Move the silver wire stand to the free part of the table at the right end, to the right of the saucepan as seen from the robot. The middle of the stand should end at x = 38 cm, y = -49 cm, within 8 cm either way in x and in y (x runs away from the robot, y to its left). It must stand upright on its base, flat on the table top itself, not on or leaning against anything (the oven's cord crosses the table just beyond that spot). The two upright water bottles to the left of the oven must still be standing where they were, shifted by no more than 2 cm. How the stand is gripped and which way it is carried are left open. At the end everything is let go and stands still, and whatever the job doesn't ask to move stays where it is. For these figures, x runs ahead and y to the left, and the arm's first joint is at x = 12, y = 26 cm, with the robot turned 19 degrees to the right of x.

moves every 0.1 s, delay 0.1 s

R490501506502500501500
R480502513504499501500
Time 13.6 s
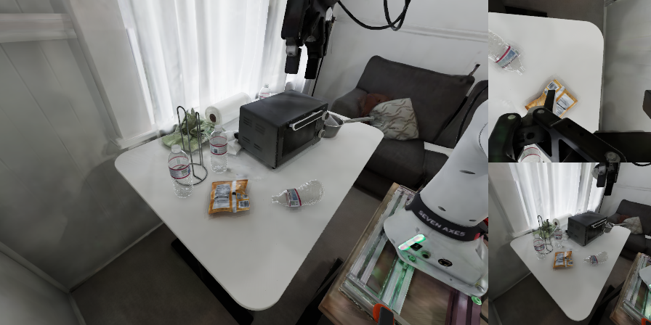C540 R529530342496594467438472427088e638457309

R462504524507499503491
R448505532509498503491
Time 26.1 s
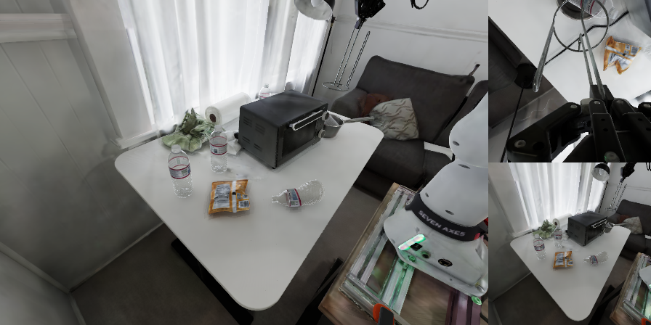C540 R624518500493597521402498478006e621470366

R555538552503505498495
R553542550503504498495
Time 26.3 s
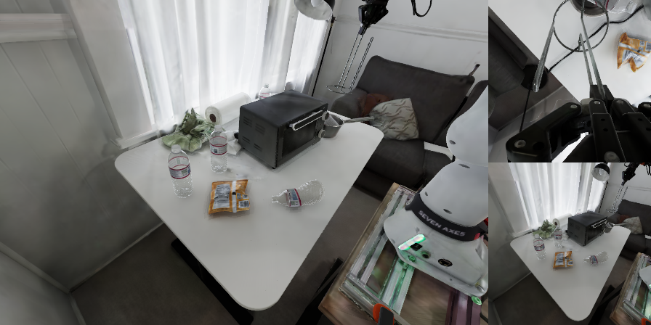C540 R633524505494597521402498481006e623474372

R549548545503503498495
R546552542503503498495
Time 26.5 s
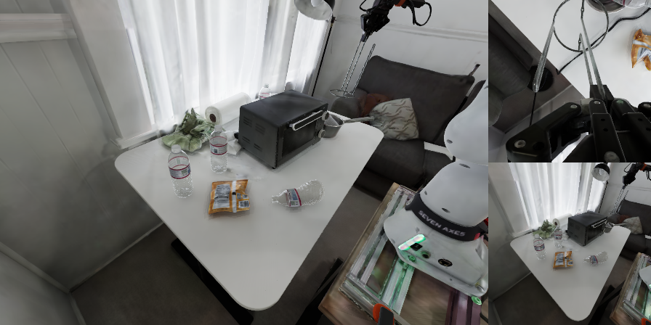C540 R641531510494598521401497484006e626479378

R538556534503502497495
R530557528503501497495
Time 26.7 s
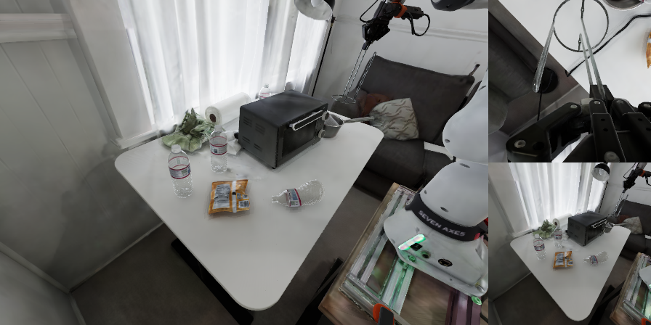C540 R649540514495598521401497486006e628484382

R520555520503500498495
R512552513503500498495
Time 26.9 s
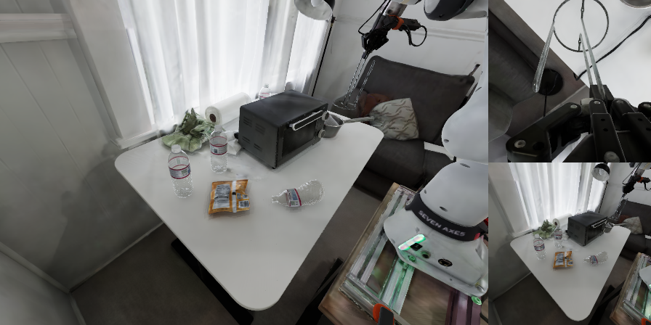C540 R653550517496598521401498487006e629488385

R506547506503500499495
R502543502503499499495
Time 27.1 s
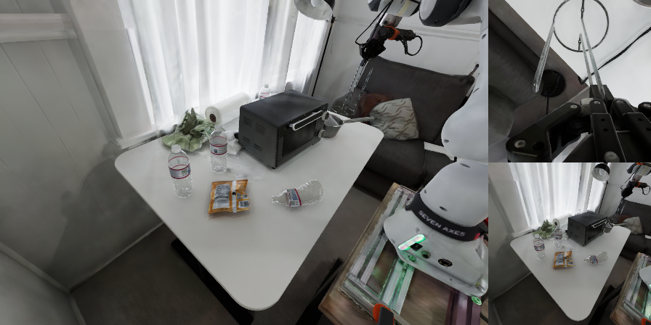C540 R656558518496598521401499488006e630490387

R498536500503499499495
R496531499503499499495
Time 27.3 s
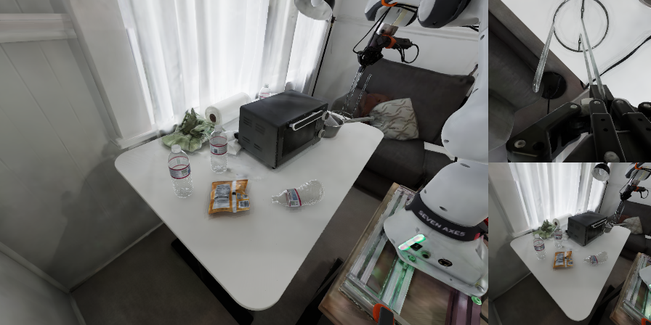C540 R656565518496598522401499488006e629491387

R495524500503499499495
R496519501503499499495
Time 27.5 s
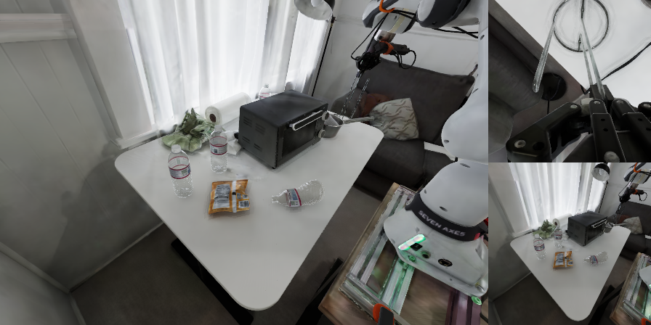C540 R656571518496598522401499488006e629491388

R497512502502499499495
R498507503502498499495
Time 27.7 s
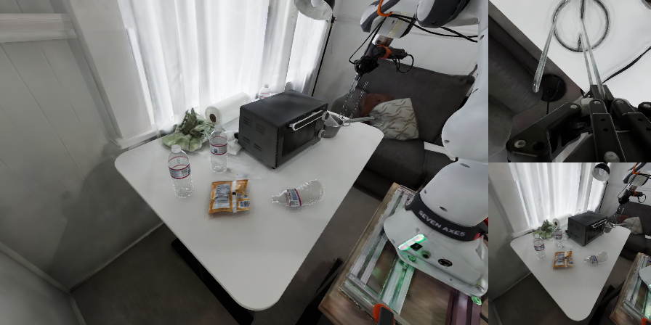C540 R656574517496597522401499488006e629491388

R498504503502498499495
R498504503
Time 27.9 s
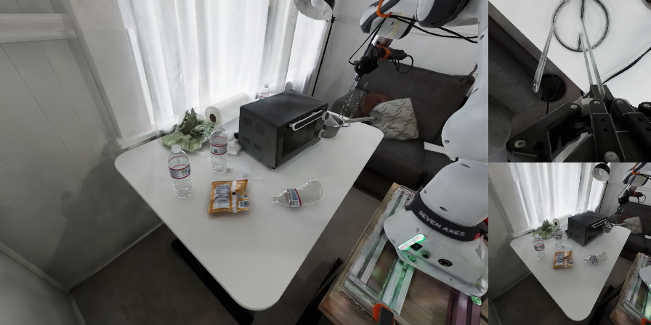C540 R656574517496597522401499488006e629491388

R498504503
R498504503
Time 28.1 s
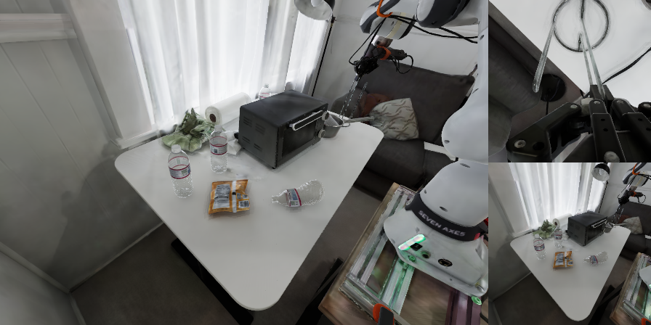C540 R656574517496597522401499488006e629491388

R498504503
R498504502
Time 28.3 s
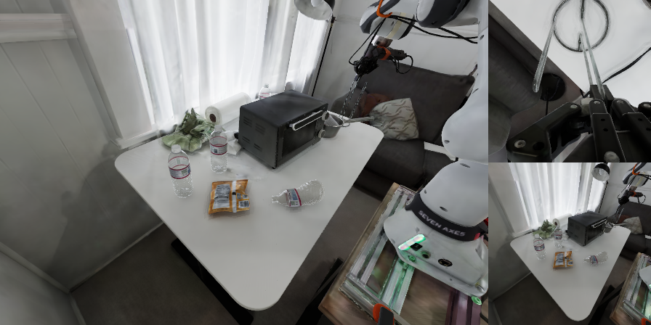C540 R655574518496597523401499487006e628491388

R499503501
R500503500
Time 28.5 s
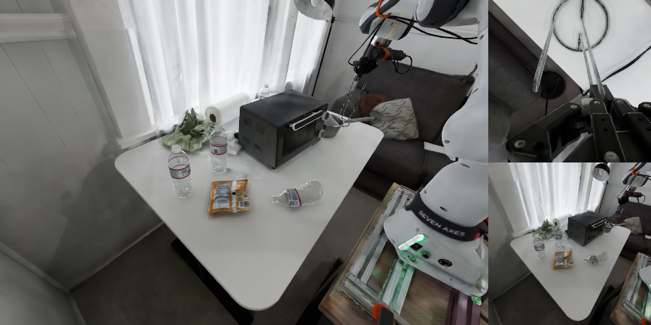C540 R655574518496597524401499487006e628491388

R501503499
R502503498
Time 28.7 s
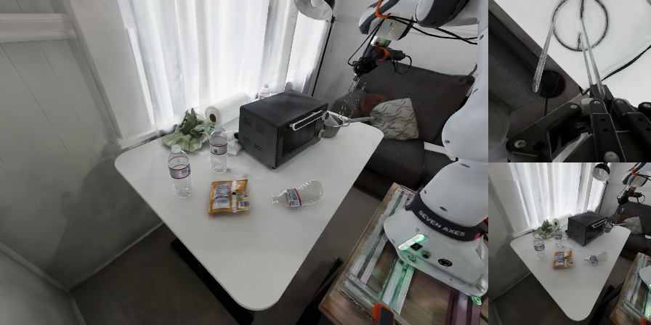C540 R655575518496597524401499486006e628491388

R502503498
R501501499500500500527
R500499500500500500527
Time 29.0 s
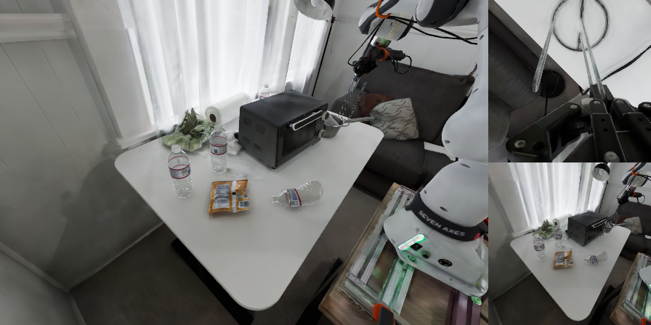C540 R655575518496597524401499486006e628491388

R500488498500500500540
R501475496500500500540
